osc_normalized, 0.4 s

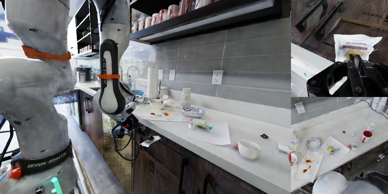R 399 -24 -47, 62 -45 -64, 15 87 -46, 9. Camera 17 -424 289, 63 75 -21, 77 -64 3

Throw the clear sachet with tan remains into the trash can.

[0.053, 0.012, -0.278, 0.100, -0.123, 0.020, 1.00]
